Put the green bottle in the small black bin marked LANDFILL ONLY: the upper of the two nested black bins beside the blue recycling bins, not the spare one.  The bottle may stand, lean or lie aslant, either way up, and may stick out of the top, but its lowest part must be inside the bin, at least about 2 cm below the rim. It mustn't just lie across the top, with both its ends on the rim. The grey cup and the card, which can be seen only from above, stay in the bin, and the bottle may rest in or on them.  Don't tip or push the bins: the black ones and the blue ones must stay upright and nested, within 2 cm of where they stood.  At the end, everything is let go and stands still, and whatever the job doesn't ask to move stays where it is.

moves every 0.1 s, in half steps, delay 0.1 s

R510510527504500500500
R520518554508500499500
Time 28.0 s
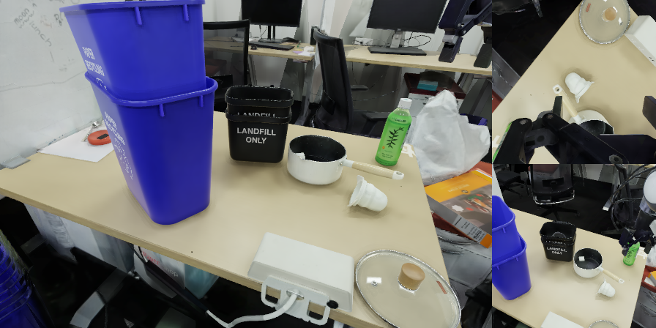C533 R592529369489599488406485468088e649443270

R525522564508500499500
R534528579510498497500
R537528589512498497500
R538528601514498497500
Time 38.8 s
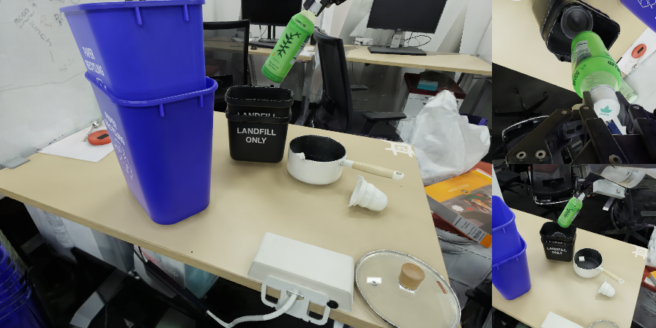C533 R538513438448579531417460461030e620451309

R497576492
R503570486
R503558484502500500490
R501548482
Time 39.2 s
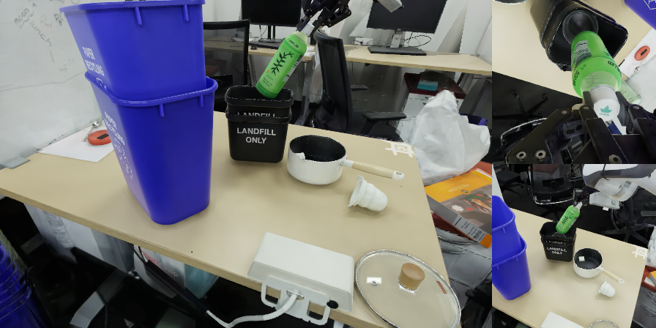C533 R537526438447579531417460462030e618453312

R501538482
R503532482
R503526482
R503522484
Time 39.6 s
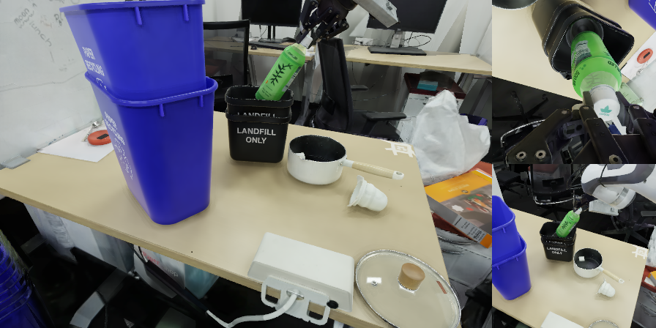C533 R537530437447579532417460461030e618453312

R503520484
R501520486
R501520486
R501518486
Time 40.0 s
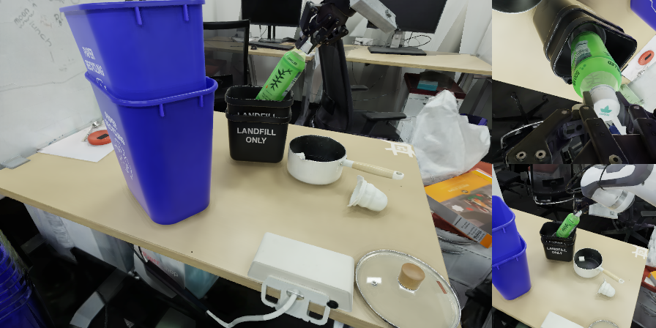C533 R537533437447579532417460461030e617453312

R503512488
R503506488
R503502488
R503500488
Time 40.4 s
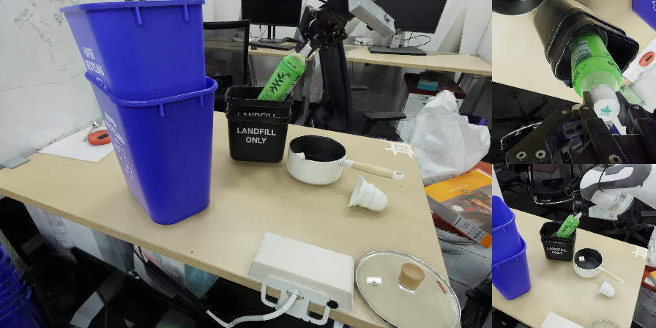C533 R537535436447579532417460461030e617453313

R503500488
R503500488
R503498490
R505496490
R505494492
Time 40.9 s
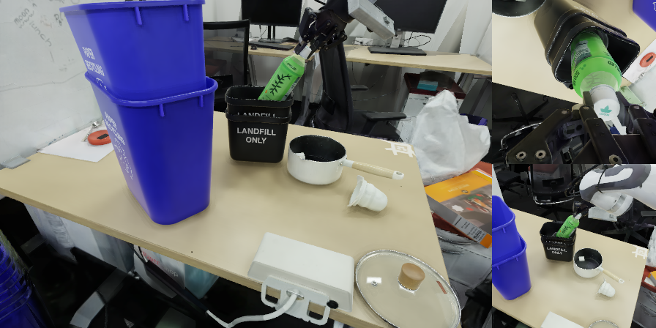C533 R537535436447579532417460461030e617453312

R502494494
R502496496
hold
hold
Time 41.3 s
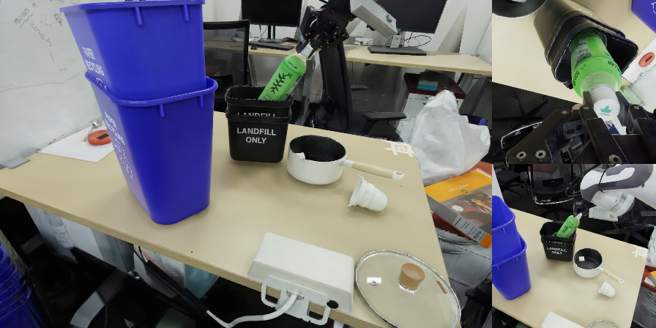C533 R537534435447579532417460461030e618453311

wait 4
R494502504
R488504505
R486504505
R483510507
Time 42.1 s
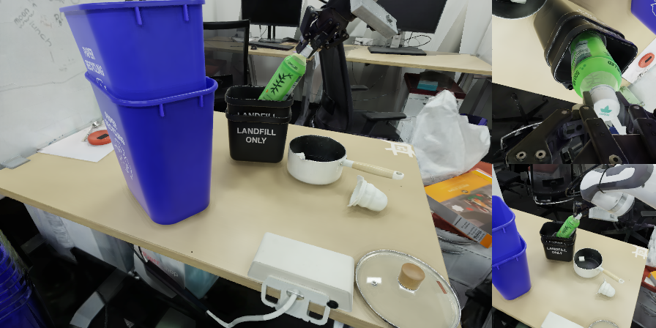C533 R537534434447579532417460461030e618453311

R481514511
R483516513
R483520515
R483520517
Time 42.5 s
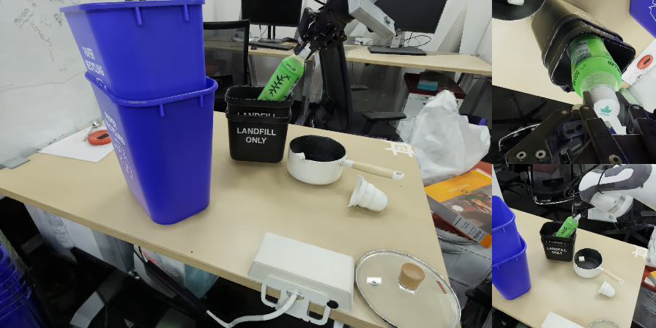C533 R536536434447579531417460461030e617453312

R483518519
R481520519
R478520520
R478518520
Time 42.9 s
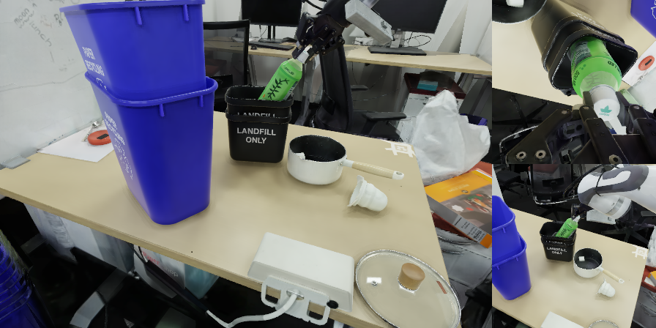C533 R535538434447579531417460461030e616454313

R479520518
R477522518
R477522518
R477522518
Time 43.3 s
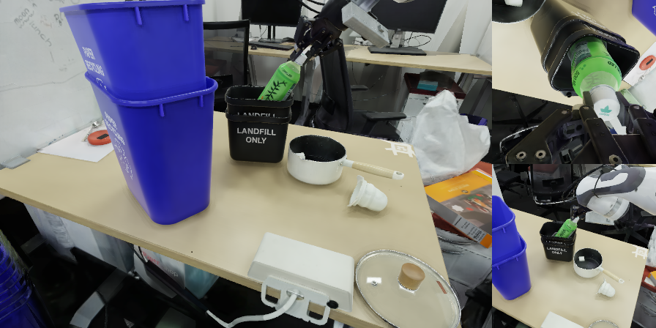C533 R534540434447579531417460461030e615455314

R477522518
R479520518
R477522518
R477522518
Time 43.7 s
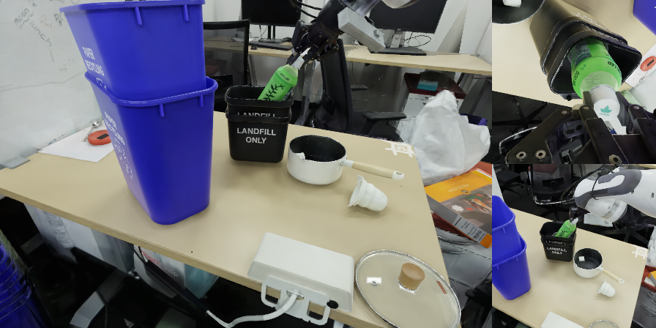C533 R533542435447579531417460461030e615455315

R477520518
R477522518
R477522518
R479520518
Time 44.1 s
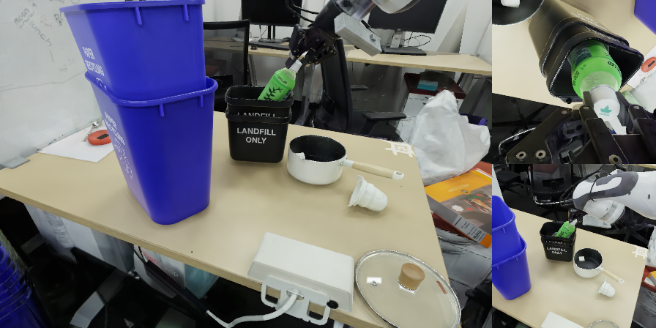C533 R531544435447579531417460461030e614457316

R477522518
R477522518
R477520518
R477522518
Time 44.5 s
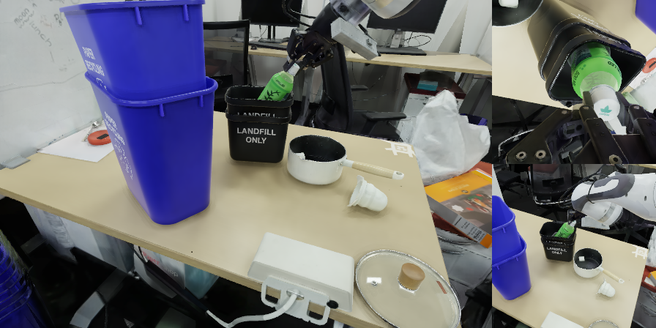C533 R530547436447579531417460461030e612458317

R477522518
R477520518
R479522516
R481524517
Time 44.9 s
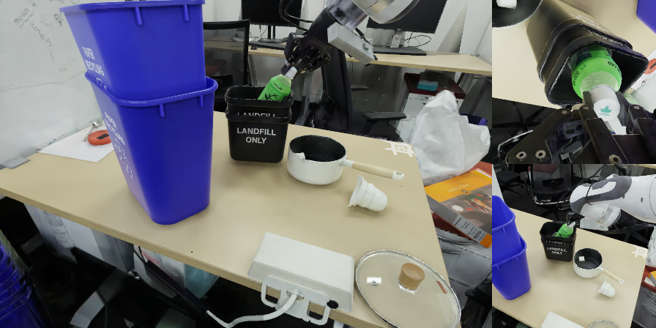C533 R529549436447579531417460462030e612459318

R483520517
R485522517
R485524515
R487522515
